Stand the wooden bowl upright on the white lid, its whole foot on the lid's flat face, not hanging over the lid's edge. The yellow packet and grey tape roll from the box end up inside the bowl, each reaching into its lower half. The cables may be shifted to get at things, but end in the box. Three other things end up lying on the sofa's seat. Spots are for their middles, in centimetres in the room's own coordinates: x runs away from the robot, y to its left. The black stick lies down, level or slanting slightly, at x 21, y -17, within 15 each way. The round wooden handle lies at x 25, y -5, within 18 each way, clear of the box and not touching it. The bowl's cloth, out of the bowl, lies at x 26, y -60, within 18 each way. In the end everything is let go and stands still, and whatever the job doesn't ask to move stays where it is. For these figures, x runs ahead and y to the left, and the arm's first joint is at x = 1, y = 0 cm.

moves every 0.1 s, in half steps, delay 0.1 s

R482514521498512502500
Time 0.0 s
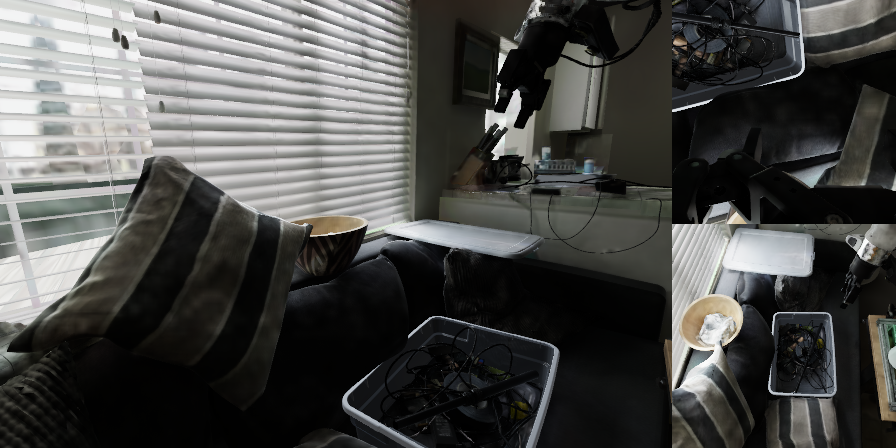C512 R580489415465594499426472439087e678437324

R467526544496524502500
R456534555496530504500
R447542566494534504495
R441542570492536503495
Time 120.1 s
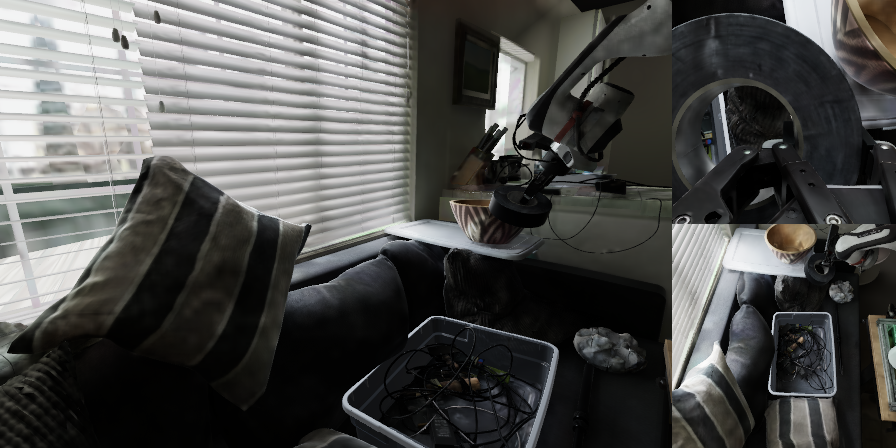C512 R642537502482579558579476557043e648433366

R525462574497512508490
R526462578497512508490
R532458589497514508490
R525462576497512508490
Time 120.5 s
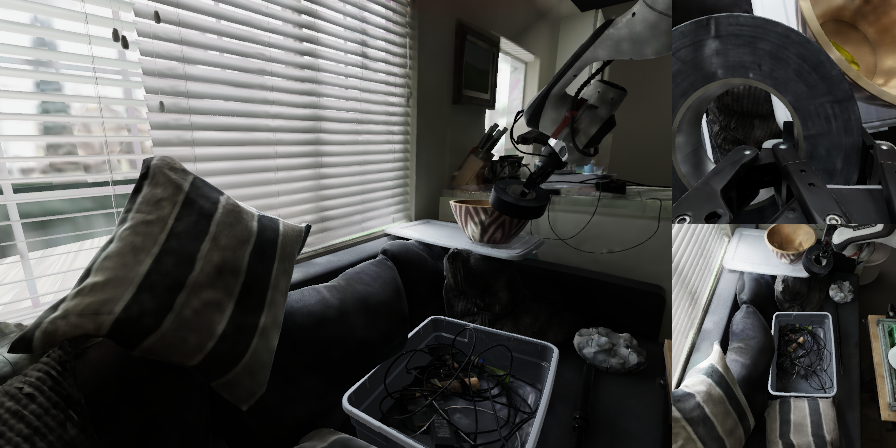C512 R647534511485579559581476553043e645435371

R526462580497514508490
R526462582497514508490
R530458590499514508490
R523462576499512508490
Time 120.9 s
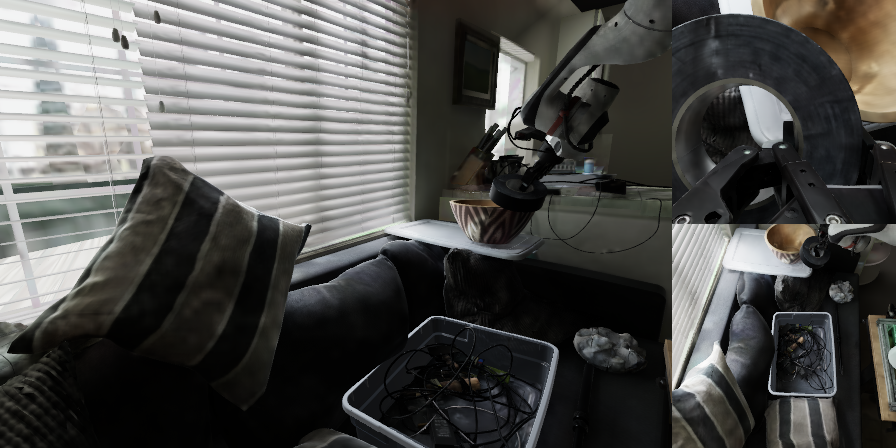C512 R652530521488579561584476548043e642438378

R522466582499512508490
R520468588499514508490
R521466598499516510490
R516468583499514508490
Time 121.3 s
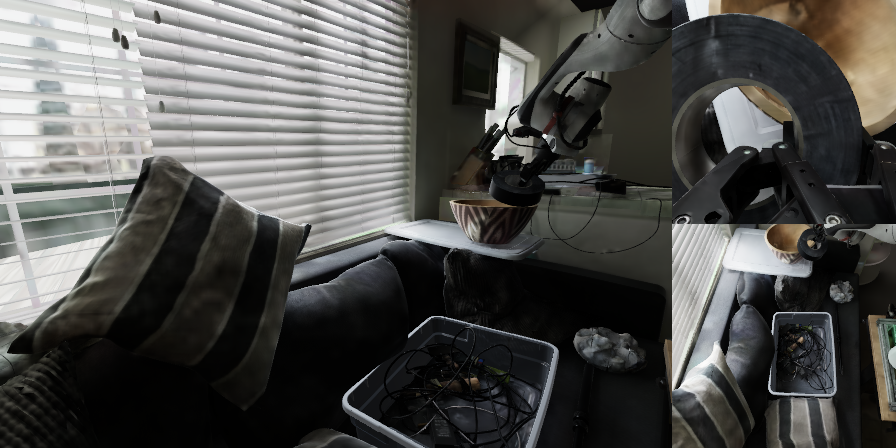C512 R657528533491578562587476543043e639444386

R514474589499512508490
R511480595499512508490
R510482605499512508490
R508482589499510508490e497556564
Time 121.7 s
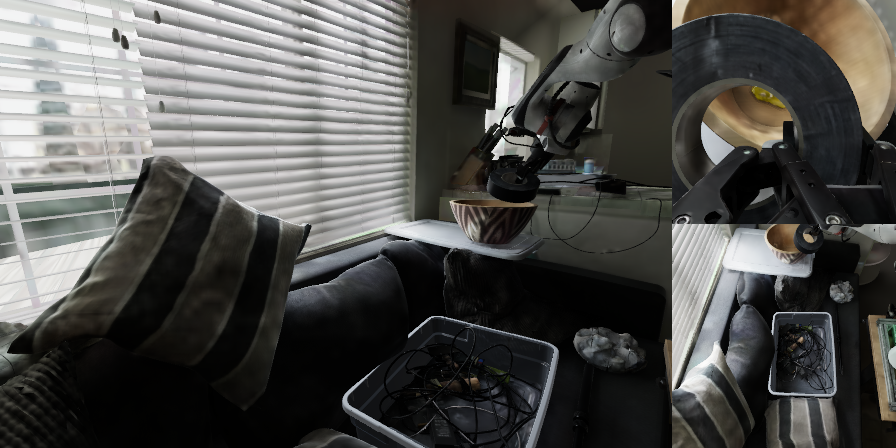C512 R660528543493578562589476539043e637450394

R503488592501510508490e501562566
R497492596501510508490
R495494602499510508490
R492492590499508508490
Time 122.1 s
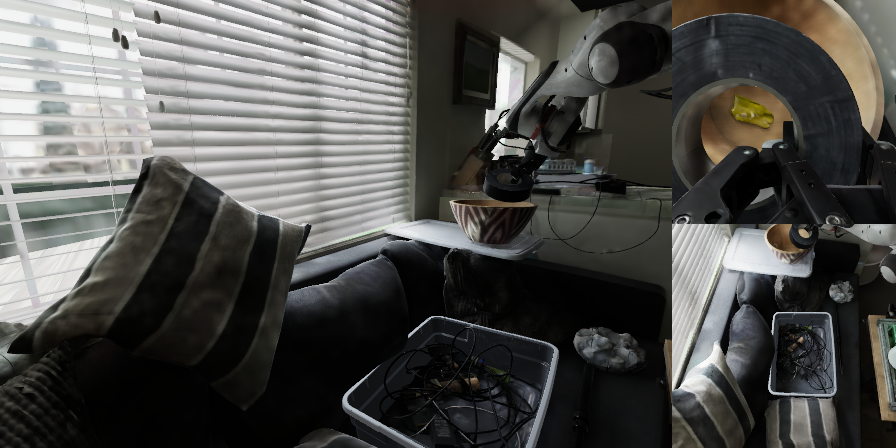C512 R662529555495577563590477536043e636459403

R492492584500508506490
R491492574500506506490
R489488565500506506490
R490486557500506506490
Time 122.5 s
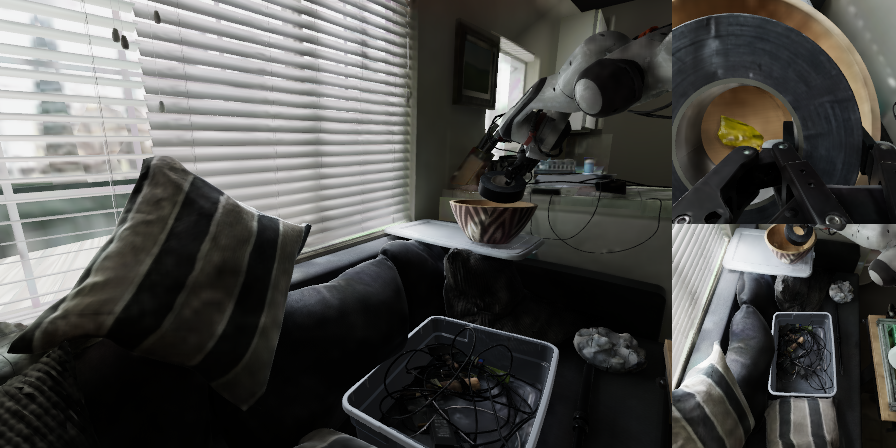C512 R662532565496577563591477534043e637468411

R490484549500506506490
R491482539500504506490
R492480533500504506490
R492480529498504506490
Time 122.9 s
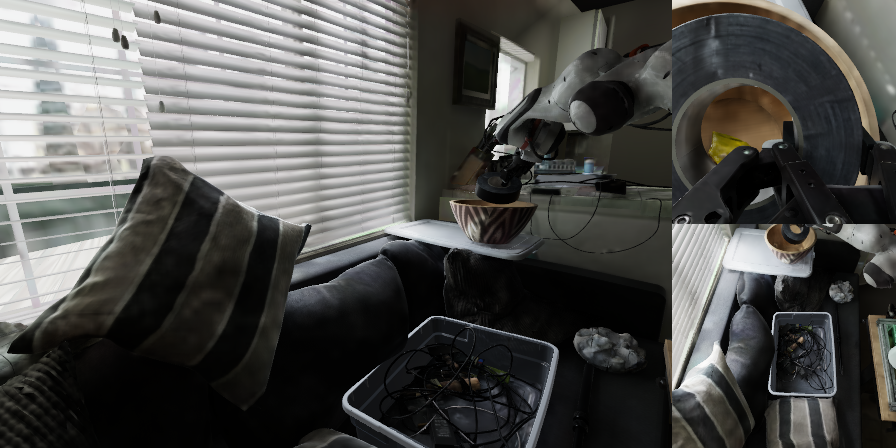C512 R662534571497577564592477532043e639476415

R490478527498504506490
R490478527498504506490
R490478521498504504490
R491478515
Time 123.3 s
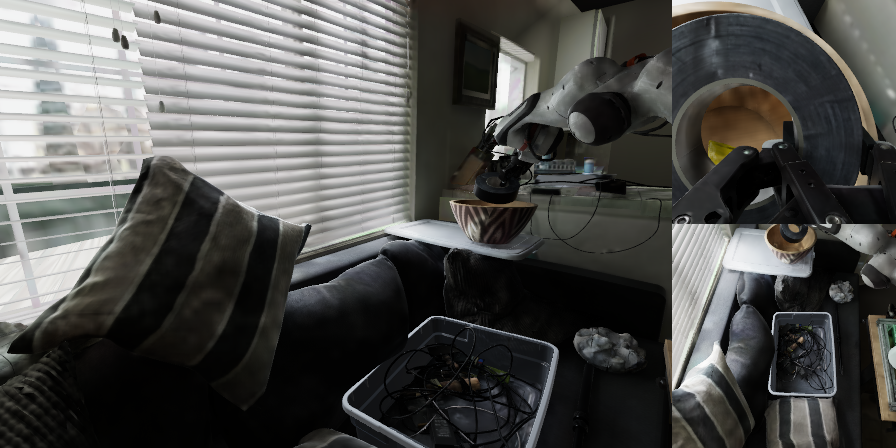C512 R662534574496577564592478532043e640479417

R491478509
R492478503
R492476501
R492476499496504504490
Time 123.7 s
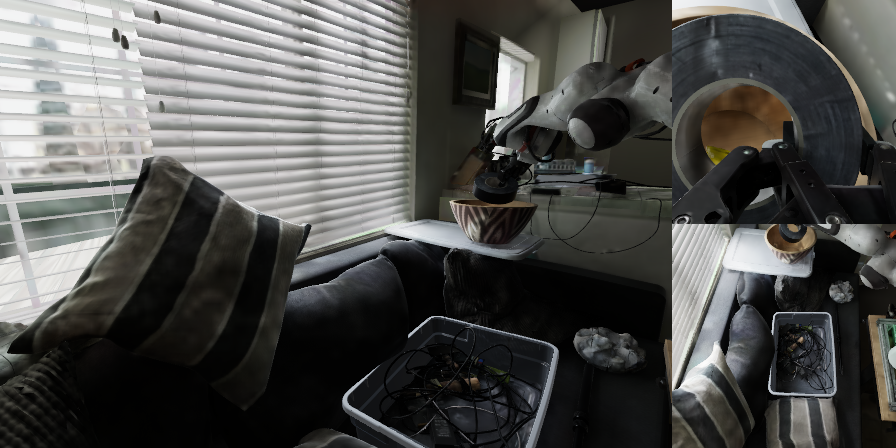C512 R662534575496577564592478532043e641481418

R494478500
R498484500
R500492498
R502498496
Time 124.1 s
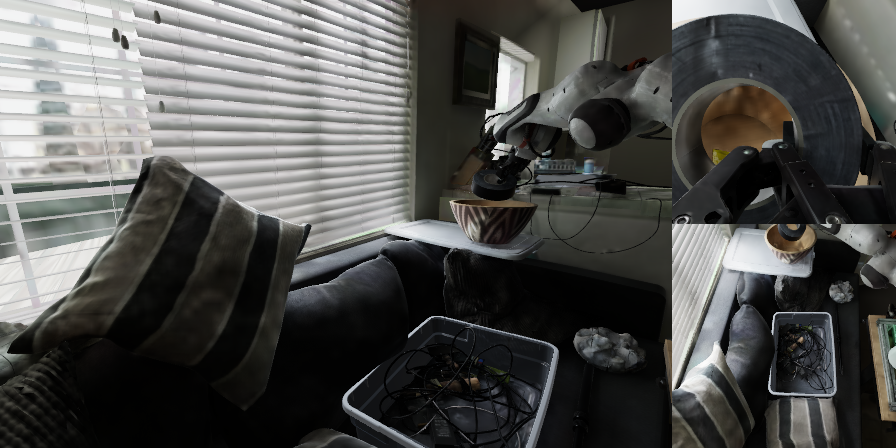C512 R661531575496577563593480531043e641481418

R502502496
R500502496
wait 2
R500532500
R500562504502502500490
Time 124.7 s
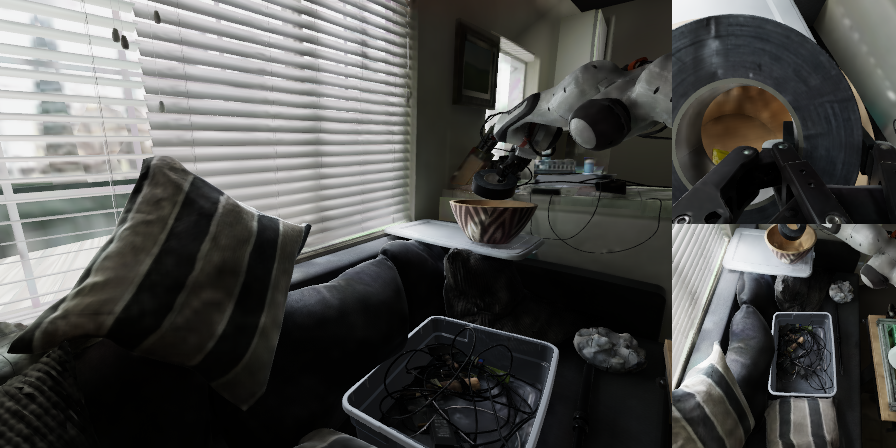C512 R661531575496577563593480531043e641481418

R500578506
R499592512
R497596516506502502490
R499584518508502503490
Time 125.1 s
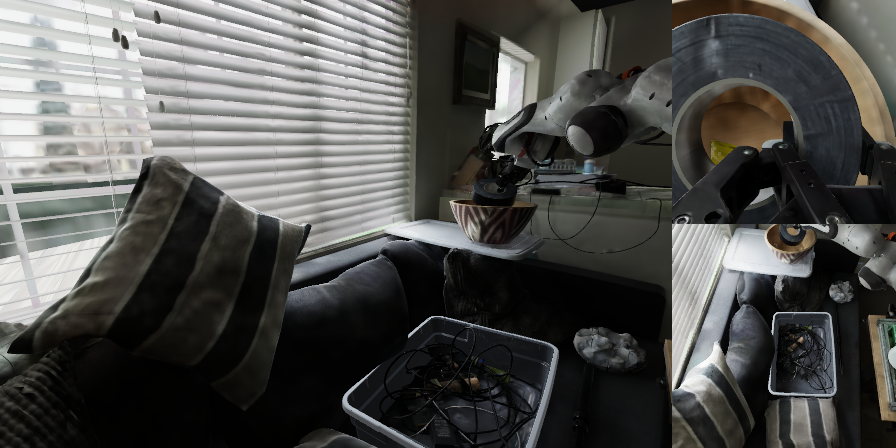C512 R661544574498579561593480530043e641485420

R501584518508502503490
R501578520508502503490
R498570522510500505490
R498546522510500505490
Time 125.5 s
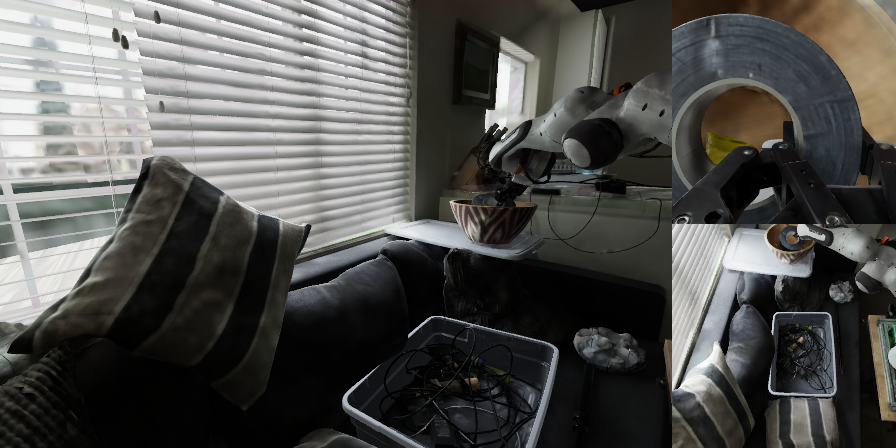C512 R661559574498580560594480529043e641492421

R498538522510500503490
R498530522510498503490
R499528520510498503490
R499526520510498505490
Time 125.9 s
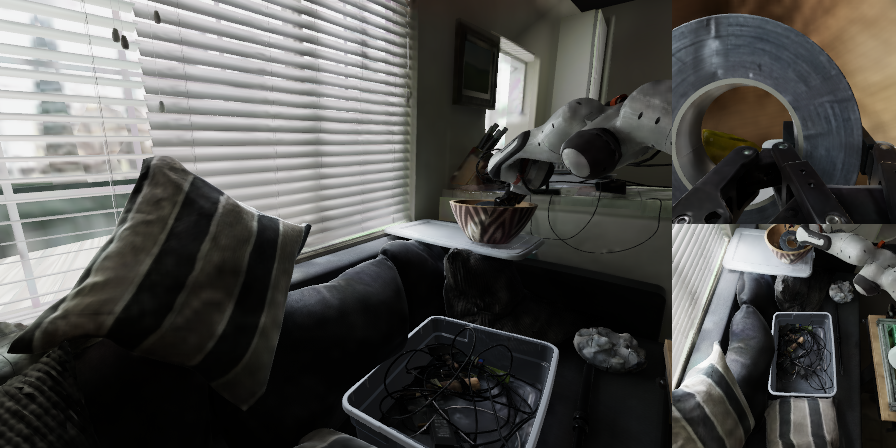C512 R661564575499580560594480529043e641496422

R499524518510498503490
R499520518510498503490
R499516518508498503490
R499516518508498503490
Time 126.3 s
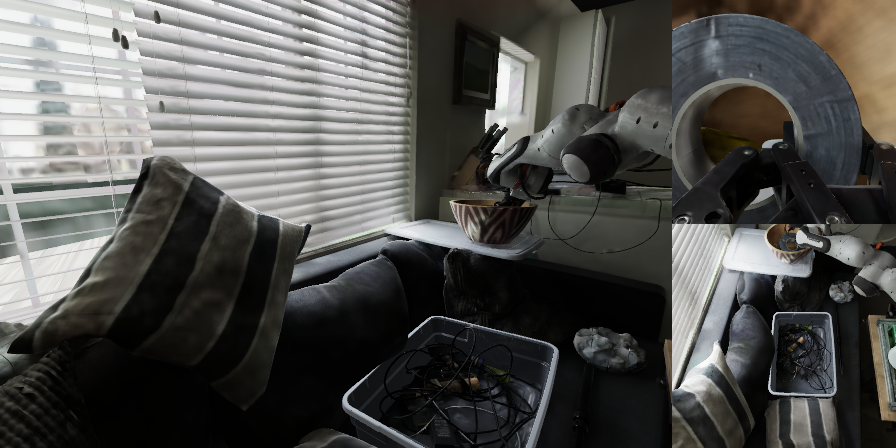C512 R661568575499580560594480529043e642498423

R499516516508498503490
R499514516508500503490
R499508514508500505490
R497502516510500505490
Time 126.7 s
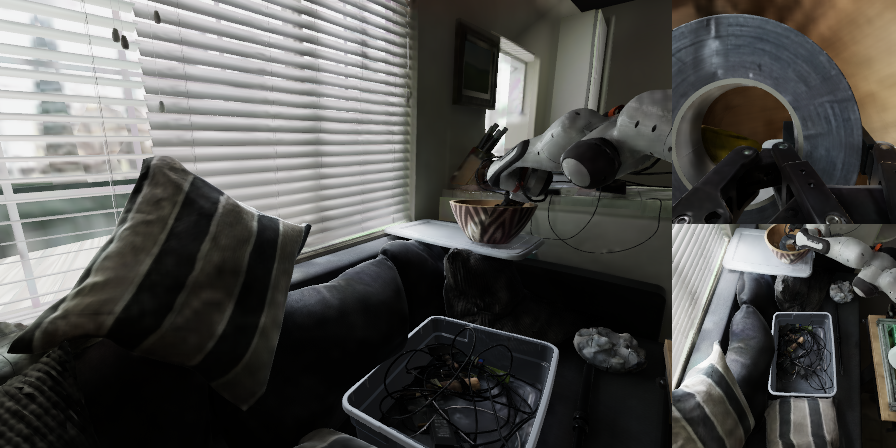C512 R661570575499580560594480529043e642500423

R499498514510500505490
R499498514510500505490
R499498514510500505490
R499500512508498503490
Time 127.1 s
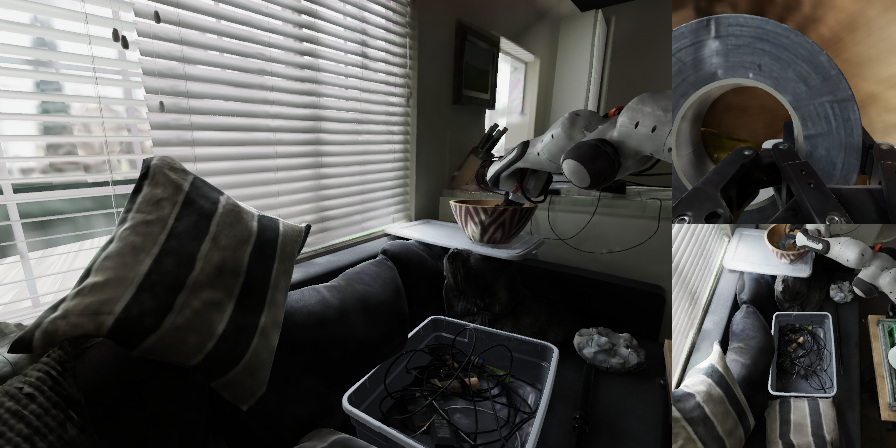C512 R661570576498579562594481528043e643501424

R499500508504498500523
R500500504502498498523
R500500502502498498523
R498506498498498500516
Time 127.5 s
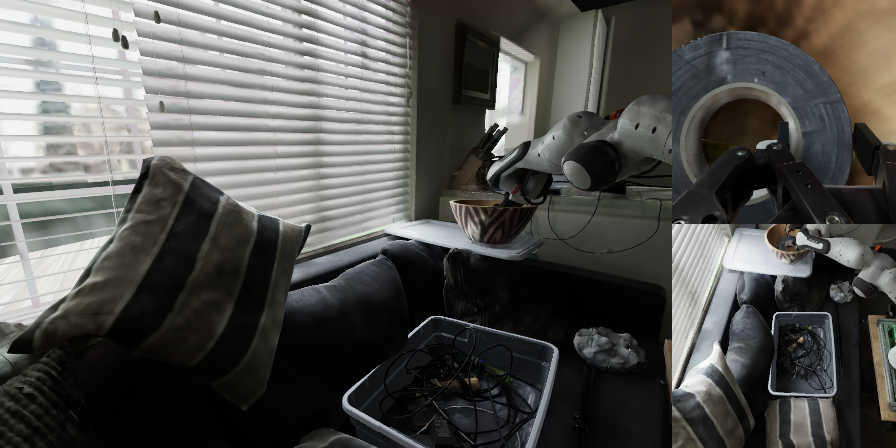C512 R661567579497576565594480527063e643502424

R501522490494498500507
R501526488494498500500
R501524488494498500500
R501518490
